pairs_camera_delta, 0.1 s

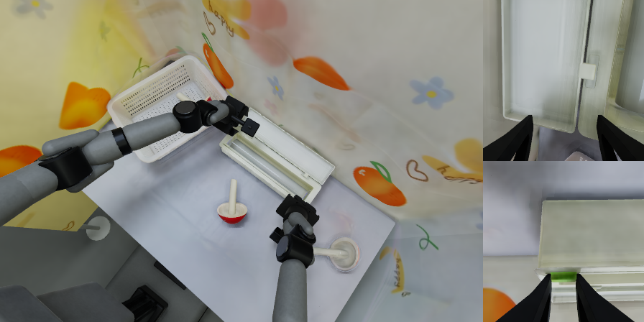R 181 125 805, 35 -22 91, -79 -59 16, 20. L -4 -125 873, 42 14 90, -51 86 10, 54. Camera 897, 0 -29 -96

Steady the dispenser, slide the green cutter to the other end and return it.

R: position x=+6 y=+5 z=-2 rotation rx=-0.7 ry=+0.4 rz=+0.8 grip=-7 | L: position x=-3 y=+1 z=+5 rotation rx=-1.0 ry=-1.0 rz=+0.3 grip=+1
